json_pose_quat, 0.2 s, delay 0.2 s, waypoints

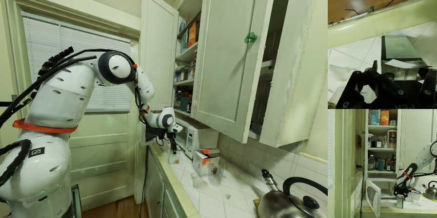R 619 -10 87, 16 -13 -98, 63 78 0, 85. Camera 59 -418 496, 71 69 -13, 70 -71 7
{"arm": {"position": [0.619, -0.010, 0.087], "rotation": [0.098, 0.333, 0.937, -0.035], "gripper": 0.085}}

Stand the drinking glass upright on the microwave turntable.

{"arm": {"position": [0.619, -0.011, 0.094], "rotation": [0.100, 0.332, 0.937, -0.035], "gripper": 0.084}}
